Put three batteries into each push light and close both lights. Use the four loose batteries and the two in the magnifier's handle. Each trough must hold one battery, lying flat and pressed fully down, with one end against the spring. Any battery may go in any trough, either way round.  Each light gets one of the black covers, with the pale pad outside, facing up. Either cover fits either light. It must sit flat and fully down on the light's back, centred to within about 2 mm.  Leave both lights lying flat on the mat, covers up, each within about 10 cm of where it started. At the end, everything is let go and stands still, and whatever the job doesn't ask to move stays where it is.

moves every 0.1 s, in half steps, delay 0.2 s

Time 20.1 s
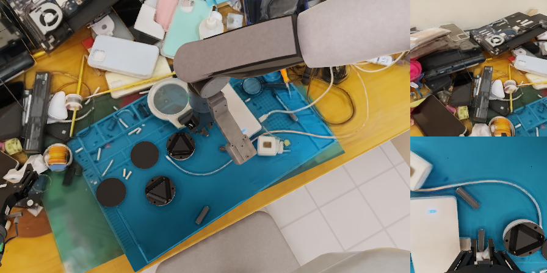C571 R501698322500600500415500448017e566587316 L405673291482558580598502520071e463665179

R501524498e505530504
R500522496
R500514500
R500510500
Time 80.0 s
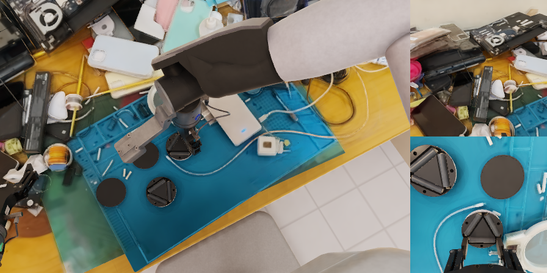C571 R490696314499600500451500587051e556584313 L405673291482558580598502520071e463665179

hold
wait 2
R498500499496500503500
R494498499494500508500
R493498501495500511500e531514510
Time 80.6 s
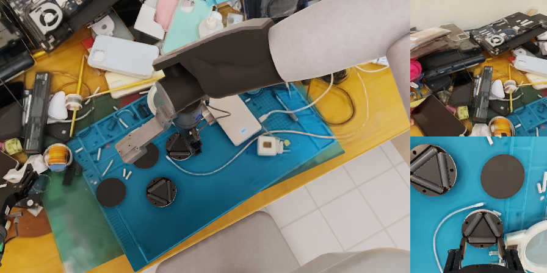C571 R490697314499600499451500587050e558584313 L405673291482558580598502520071e463665179

R494498499494500513500e534516512
R495498496492500512500
R494496499493500510500
R496496500496500509500
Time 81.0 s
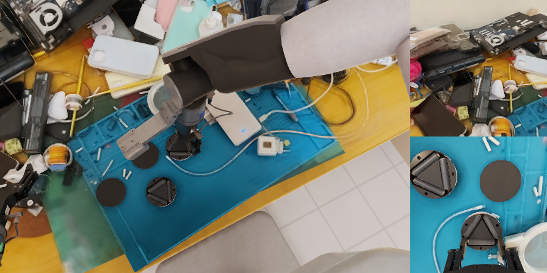C571 R489696314491599495451500587050e562586315 L405673291482558580598502520071e463665179

hold
hold
hold
hold
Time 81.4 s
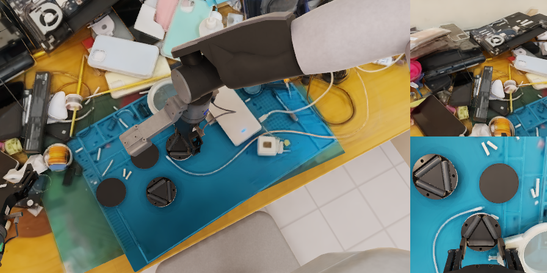C571 R489696314488599493451500587050e565586316 L405673291482558580598502520071e463665179

R498500499495500511460
R498500499488500521460
R506500501484502523471
R507500499486502524491
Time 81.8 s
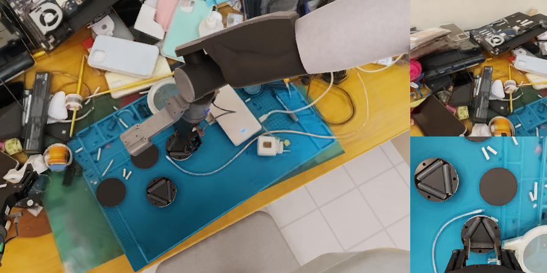C571 R488695313480597489450500587018e568588316 L405673291482558580598502520071e463665179

R504502500491500513500
R504506500
R500506500
R500506500
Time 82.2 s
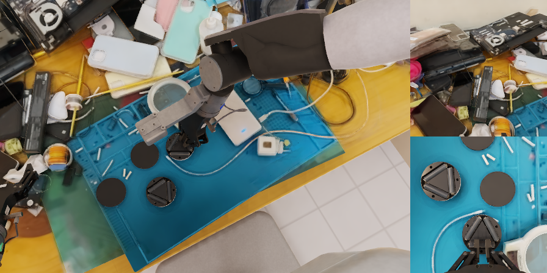C571 R488695313470594482451501587009e576590317 L405673291482558580598502520071e463665179

R500506500
R502506501
R502508501
R502508501
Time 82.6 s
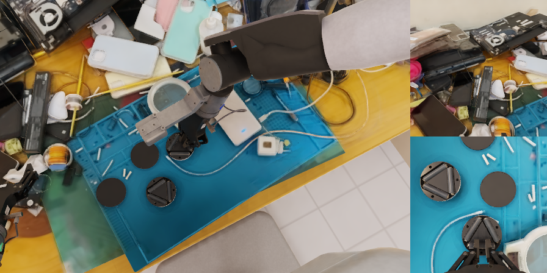C571 R488696313470594482450501587009e576591317 L405673291482558580598502520071e463665179

R502508501
R500506500
R500508500
R502508501
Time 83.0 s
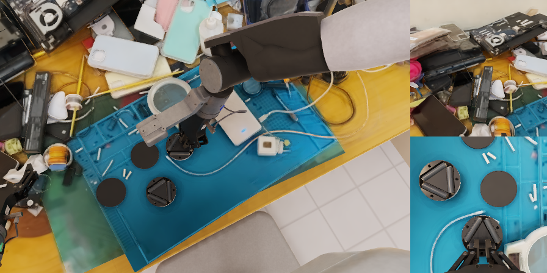C571 R488697313470594482451501587009e576591318 L405673291482558580598502520071e463665179

R502508501
R500500500
hold
R500498500
hold
R502488501509500487500
R504476502516500472500
R502438501520498468540
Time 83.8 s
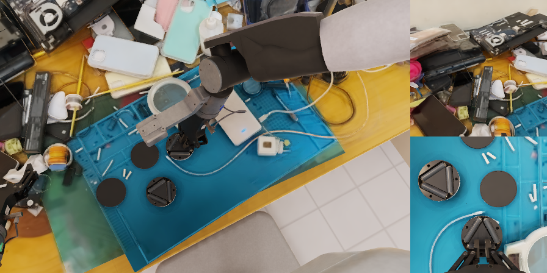C571 R489697314474595485452501587008e573589317 L405673291482558580598502520071e463665179

R505410507520498468540
R500434509512498484540
R492472507506498496530
R501498503500500500519
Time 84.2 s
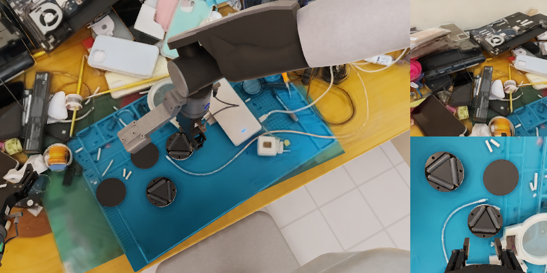C571 R490685314494600495451501587051e565581315 L405673291482558580598502520071e463665179

R501498503500500500508
hold
hold
hold
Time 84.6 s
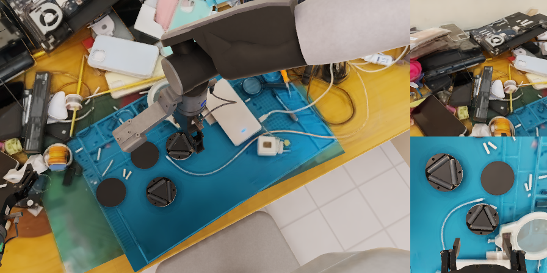C571 R490685314494600495451501587069e565580314 L405673291482558580598502520071e463665179

hold
R501506485493502501500e507508504
R506516443468510507500e525530512
R507520390436520513500e554562522
R508508361413530520500e580590523
R503480361397540528500e602606514
R502448392392548534500e620612501
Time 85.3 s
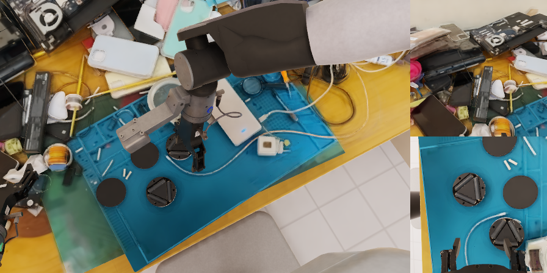C571 R490686295483590459460532586069e574589316 L405673291482558580598502520071e463665179

R503424444397554537500e630606481
R513416500409560540500e628592465
R529422545424562536500e623570453
R544442570441556529500e604548451
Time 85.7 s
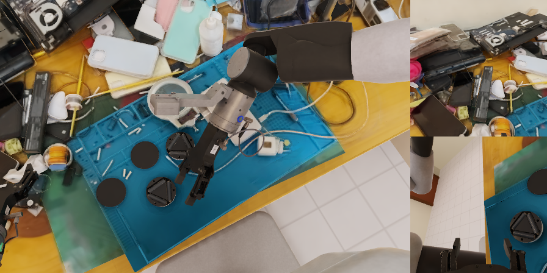C571 R490669282442533426471576557069e596607314 L405673291482558580598502520071e463665179

R544462568460544523500e577530457
R533484547478528514500e547516472
R515498519491512505500e520508487
R505500504
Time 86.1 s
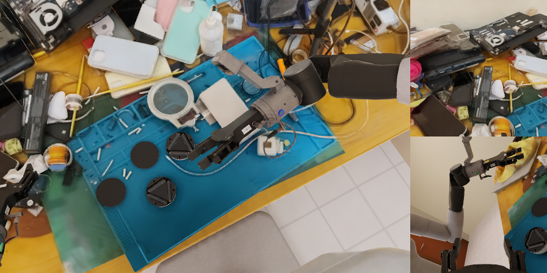C571 R497660295418500443472587541069e612615307 L405673291482558580598502520071e463665179

hold
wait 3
L530502508491512505500
L558502517482526509500
L544498515487520509500
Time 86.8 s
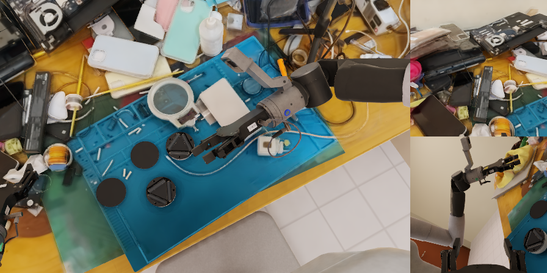C571 R498660296417500444472587541069e614615306 L407674292484560579598503518071e461664179

L540498513487520509500
L557504516480526510500
L567502522478532514500
L566504524478532514500
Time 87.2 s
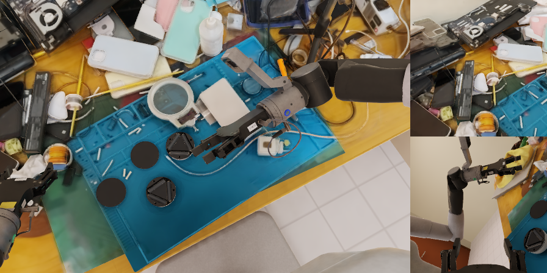C571 R498660296417500444472587541069e614615306 L418674295493568573600510501071e451660178

L564508520478532514500
L559508520478532514500
L556510518478532514500
L555510520478532514500
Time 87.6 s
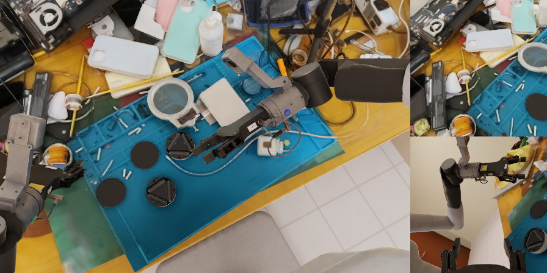C571 R498660296417500444472587541069e614615306 L432676299502579561596516476071e438653183

L554514517478530514500
L549514517478530514500
L551516518478530514500
L554516522479532512500
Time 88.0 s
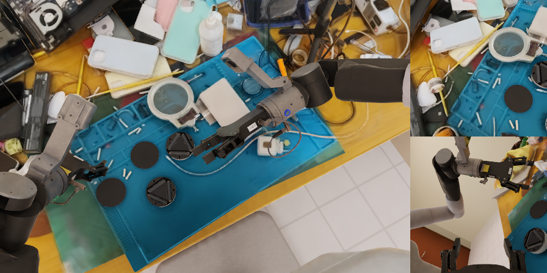C571 R498660296417500444472587541069e614615306 L442680301506588547586519453071e428646195

L551518518479532512500e464442578
L547520518478532514500e468436580
L537522516477530515500
L540522518478532514500
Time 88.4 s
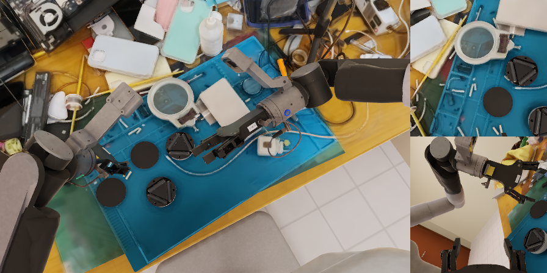C571 R498660296417500444472587541069e614615306 L453684304508595530572515432071e423638209

L539522517480530513500
L531520515483526512500
L522516511487520509500
L516514508489516508500
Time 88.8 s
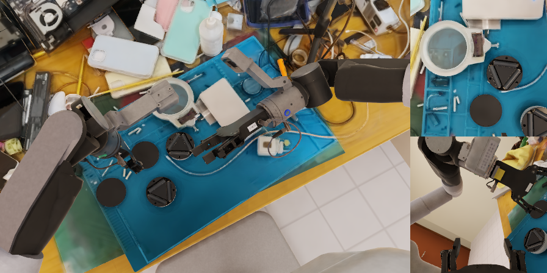C571 R498660296417500444472587541069e614615306 L461689306505599515556509417071e422629223

L514512507490512506500
L515510505491510505500
L511508505494510504500
L509508504494510504500e505468527
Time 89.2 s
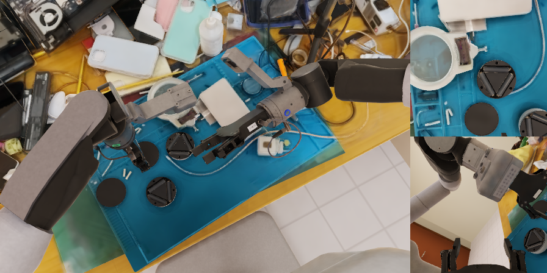C571 R498660296417500444472587541069e614615306 L465692307502600507547505412071e424623232

L510510503494508504500e506466529
L501504507497506505500
L501498503
L501494503
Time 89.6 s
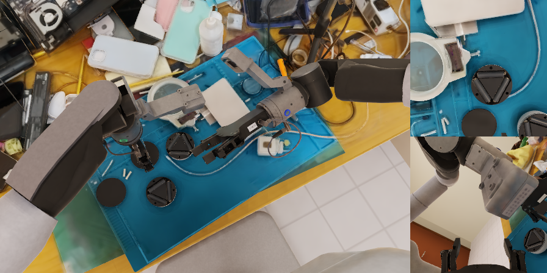C571 R498660296417500444472587541069e614615306 L466694308500600503542503409071e425618236

L502494501e496478507
Le497480505
L495498502
hold
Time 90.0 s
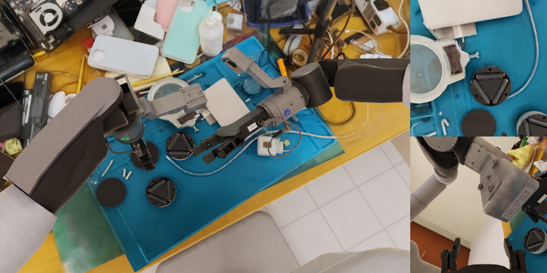C571 R498660296417500444472587541069e614615306 L467693308500600503542503409071e425616237

hold
L500506500
L499510497
L500516496
L500516496e498486504
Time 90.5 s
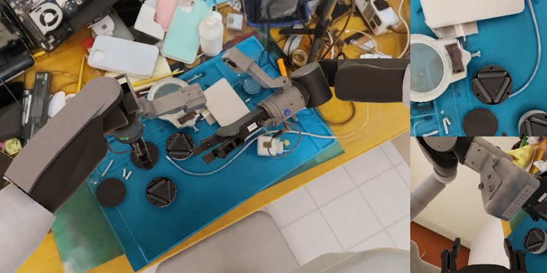C571 R498660296417500444472587541069e614615306 L466694308500600504542503409071e424615237

L500516496e497480505
L494512499
L496510500
L500510500
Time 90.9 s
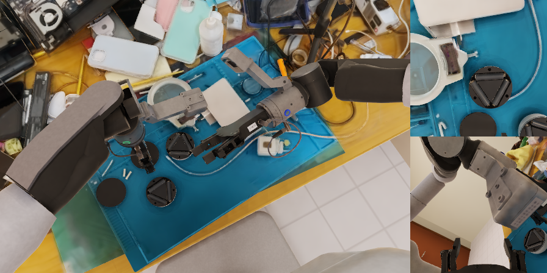C571 R498660296417500444472587541069e614615306 L466697307500600503542503409071e424614238

L501514498e502490505
L501516498e501488507
L497514501
L499514502
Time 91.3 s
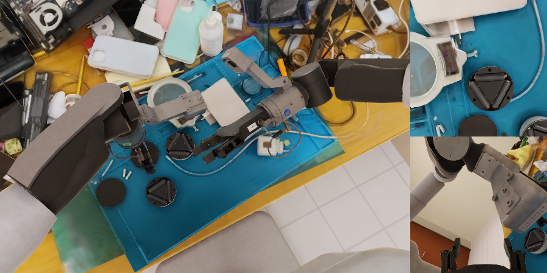C571 R498660296417500444472587541069e614615306 L467699307500600503542503409071e424614238

L503510499
L501510498
L502510501
L503510499e502492505
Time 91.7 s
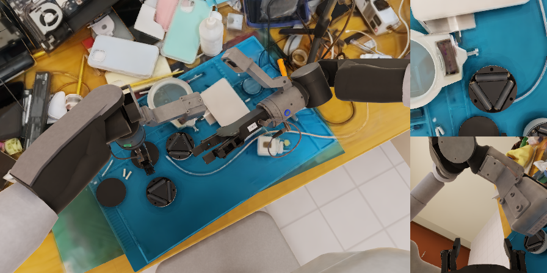C571 R498660296417500444472587541069e614615306 L466701307500600503542503409071e425613239

L501510498e502490505
L497506501
L499506502
L502506501
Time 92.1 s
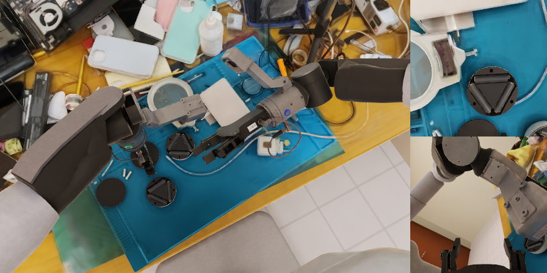C571 R498660296417500444472587541069e614615306 L466703307500600503542503409071e425613239

L502508501
L500500500
hold
L500498500
hold
L500500500500500500495
L500500500500500500495
L501500498500500500492
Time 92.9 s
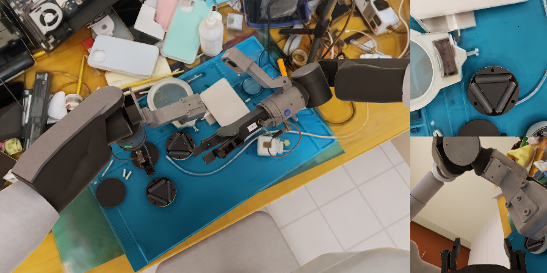C571 R498660296417500444472587541069e614615306 L466703307500600503542503409070e425613239

L500500500500500500492
L498500499500500500492
L498500499500500500495
L498500499500500500495
